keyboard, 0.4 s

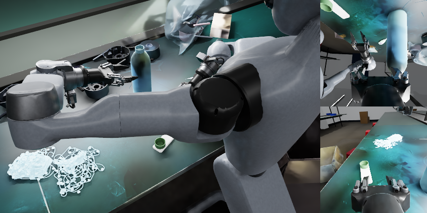R 55 777 752, -64 49 -59, -67 2 75, 52. L -106 616 786, 84 27 48, -51 7 86, 77. Camera 849, 0 71 70, 100 0 0

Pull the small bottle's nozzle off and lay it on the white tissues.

R> d19 r4 w43 i2 e3 l2 x5 L> d13 r16 s6 l2 x6
